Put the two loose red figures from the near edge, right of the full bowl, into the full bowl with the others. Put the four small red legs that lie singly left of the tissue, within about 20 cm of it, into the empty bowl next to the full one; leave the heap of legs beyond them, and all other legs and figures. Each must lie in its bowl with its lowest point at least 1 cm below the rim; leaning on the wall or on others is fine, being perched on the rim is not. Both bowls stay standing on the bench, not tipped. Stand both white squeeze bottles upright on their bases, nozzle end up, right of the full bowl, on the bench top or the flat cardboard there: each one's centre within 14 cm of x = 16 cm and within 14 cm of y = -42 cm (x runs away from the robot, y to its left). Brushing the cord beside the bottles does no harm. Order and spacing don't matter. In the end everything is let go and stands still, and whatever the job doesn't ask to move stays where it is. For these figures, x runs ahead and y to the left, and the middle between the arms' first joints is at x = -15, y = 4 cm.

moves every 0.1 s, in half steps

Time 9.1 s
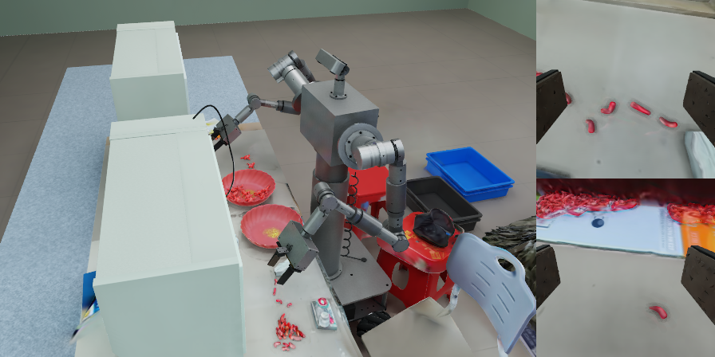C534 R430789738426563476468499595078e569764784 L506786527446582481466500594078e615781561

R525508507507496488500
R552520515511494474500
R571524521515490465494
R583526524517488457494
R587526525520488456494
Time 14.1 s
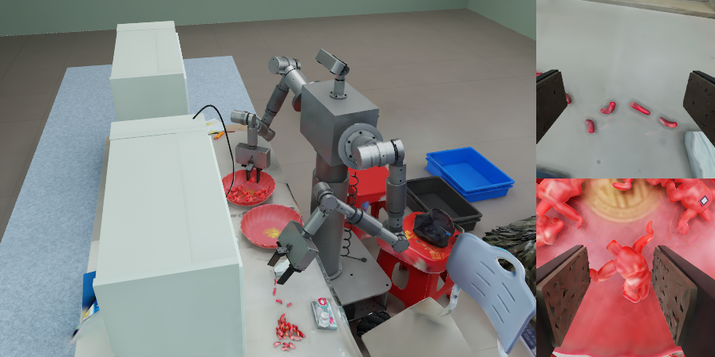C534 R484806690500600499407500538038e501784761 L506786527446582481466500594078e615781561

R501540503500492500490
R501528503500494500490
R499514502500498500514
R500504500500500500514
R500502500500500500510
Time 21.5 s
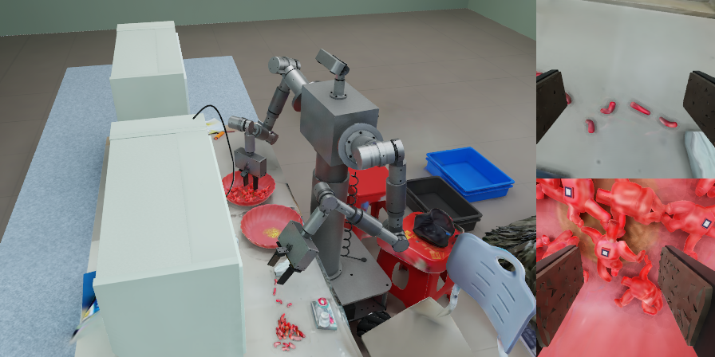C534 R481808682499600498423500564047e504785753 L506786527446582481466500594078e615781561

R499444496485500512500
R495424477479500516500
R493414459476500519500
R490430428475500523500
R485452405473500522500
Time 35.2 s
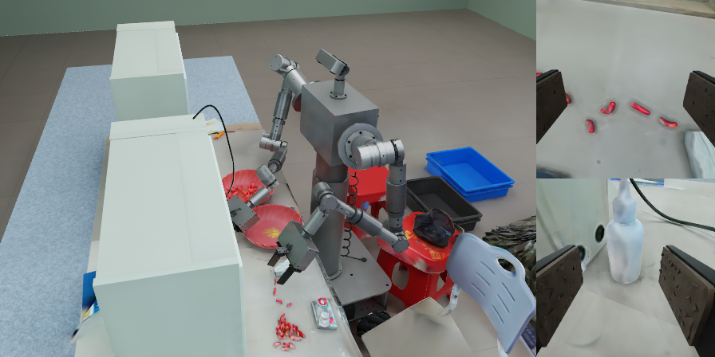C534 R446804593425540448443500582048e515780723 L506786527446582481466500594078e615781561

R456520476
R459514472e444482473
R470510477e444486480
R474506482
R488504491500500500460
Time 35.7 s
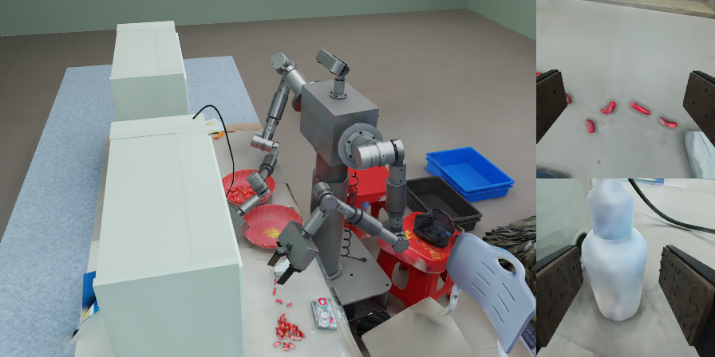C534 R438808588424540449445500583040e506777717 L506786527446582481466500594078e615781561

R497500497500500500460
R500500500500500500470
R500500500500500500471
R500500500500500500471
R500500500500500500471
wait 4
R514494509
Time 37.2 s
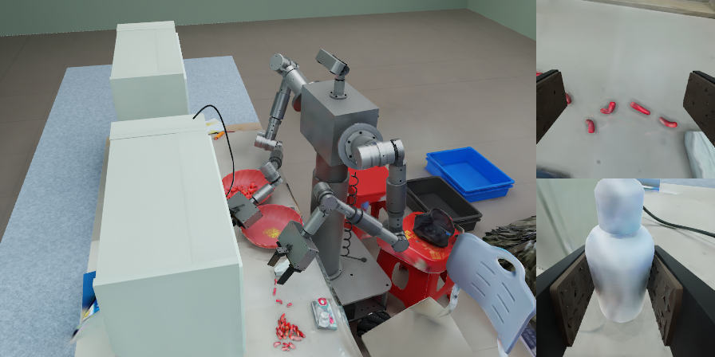C534 R453798597424540448444501583030e510781728 L506786527446582481466500594078e615781561

R580442573
R575438580500498500490
R553458594500476500490e487522619
R535478602501456498490
R509498622503464499490
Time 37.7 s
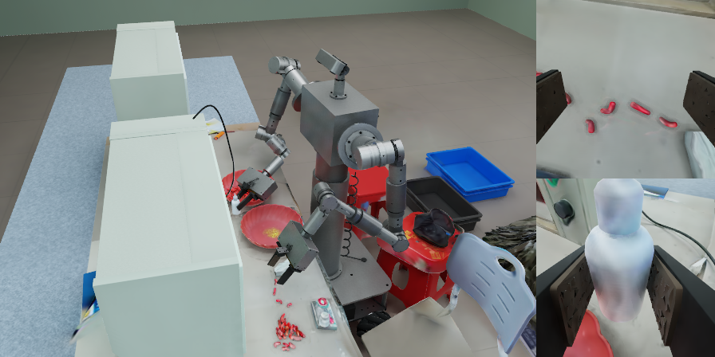C534 R468786621436540435429501570030e510785756 L506786527446582481466500594078e615781561

R499500627500474500490
R488504634502486501490
R480506637
R481504636e522444652
R481506636e532426654
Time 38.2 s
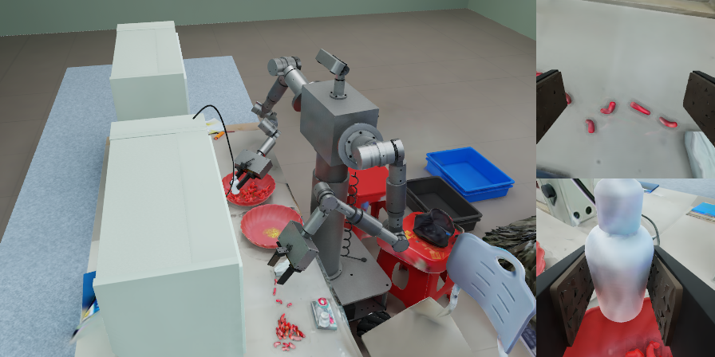C534 R465786651442540429423500563030e504776794 L506786527446582481466500594078e615781561

R479506635500502500490
R477504634500504500490
R475504635502512501490
R473504635504520501490
R473504635502524501490e605404574
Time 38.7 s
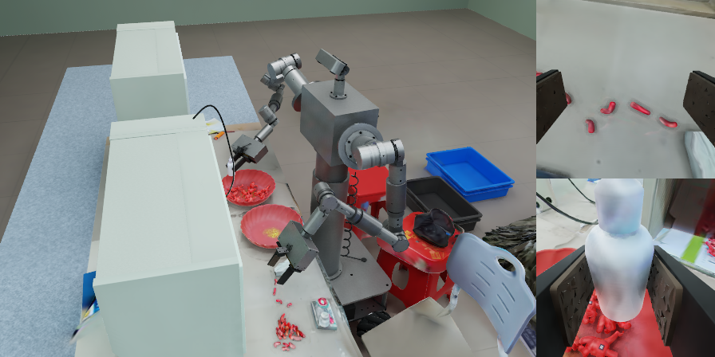C534 R458786689434539435430501571030e517749828 L506786527446582481466500594078e615781561

R473504635502524501490e612398562
R474516631503522499490
R477522623503520499490
R482544596502514501490
R487564572502508501490e586484484
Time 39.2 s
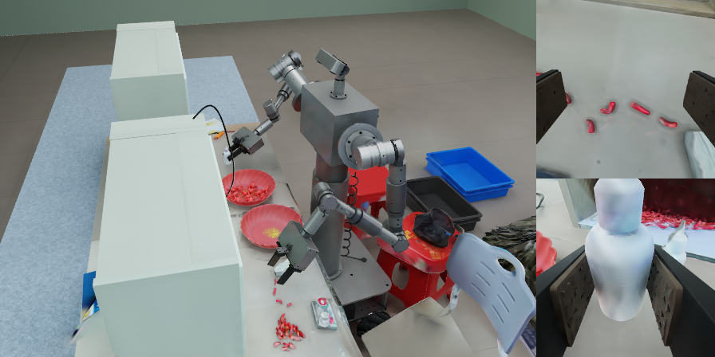C534 R452793719425539447443500582030e541729837 L506786527446582481466500594078e615781561

R494562540e568510476
R499556521
R499540508
R499528502
R500520500
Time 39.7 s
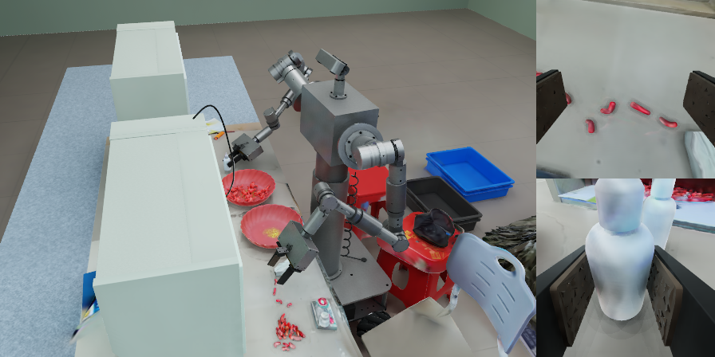C534 R451804723424540449444500583030e551732832 L506786527446582481466500594078e615781561

R500514500
R500506500500500500519
R500502500500500500519
R500500500500500500512
hold
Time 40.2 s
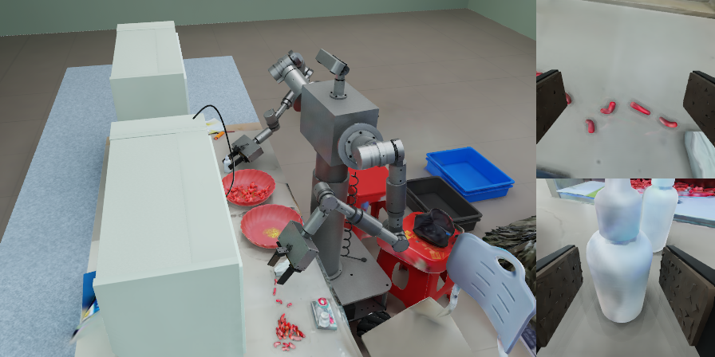C534 R451806723424540449444500583048e553732831 L506786527446582481466500594078e615781561

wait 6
R515484512
R532468522
R542450530
R542432530
R534440523
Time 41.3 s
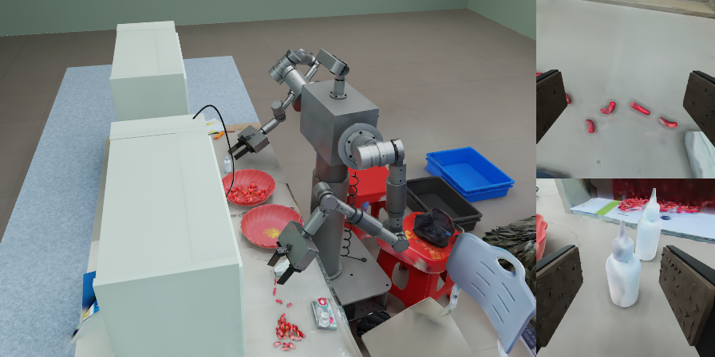C534 R459794728424539448444501583048e562719832 L506786527446582481466500594078e615781561

R524452517
R511474510
R503494503e510492495
Re508502495
hold
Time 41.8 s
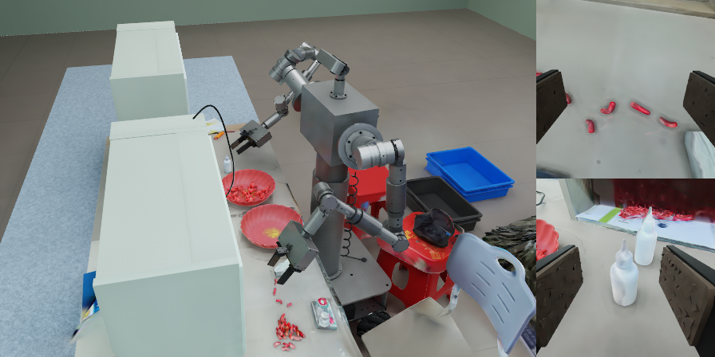C534 R461789730424539448444500583048e565711832 L506786527446582481466500594078e614781560

hold
hold
L501512496498518489491
L505526493496536475491
L505526487495542473488
L502526488495542473491
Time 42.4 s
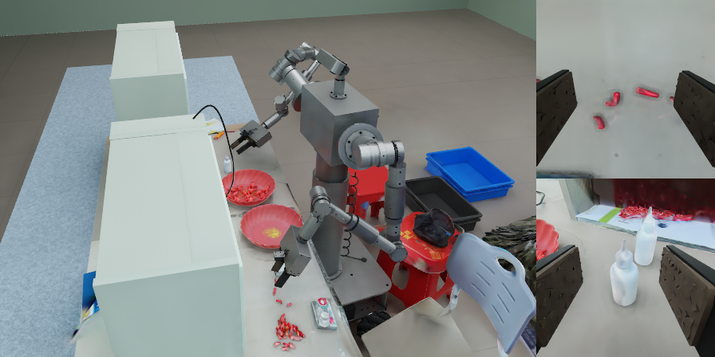C534 R461789730424539448444500583048e565711832 L507792526457590491491505599063e609780546

L504526489495540473488
L504526489497542473491
L504528489497542473488
L502526488495540473491
L502526488495542473488
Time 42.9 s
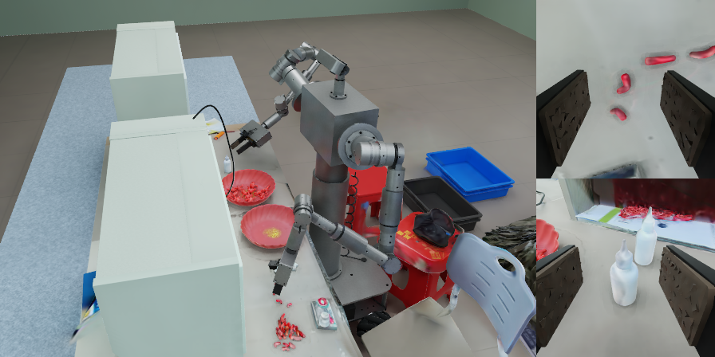C534 R461789730424539448444500583048e565711832 L508800524480598500531506595043e598776529

L503528491495542473490
L503528492495542473488
L502528494495542473491
L499514496497522484500
hold
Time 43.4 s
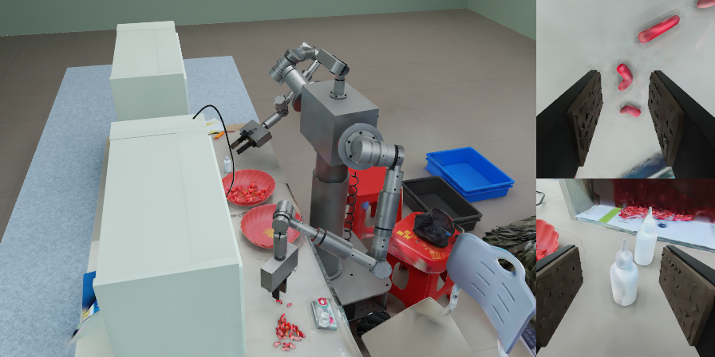C534 R461789730424539448444500583048e565711832 L509806523500600500559500581029e589772520

hold
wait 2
L503520499
L503538497
L503538497
L503530499
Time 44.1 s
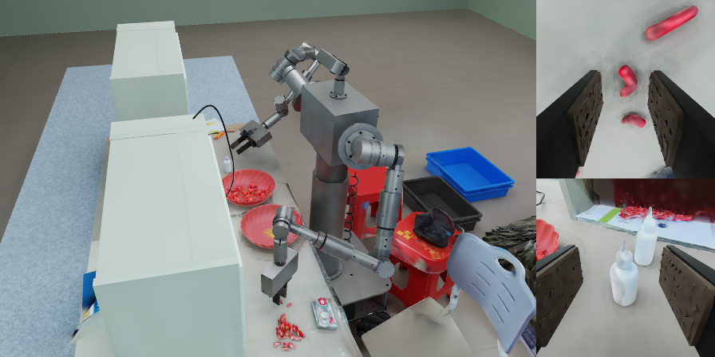C534 R461789730424539448444500583048e565711832 L509812522500600500558500581029e592772520

L500520500
L500514500
L500508500500502500470
L502502501500500500470
L500500500500500500488
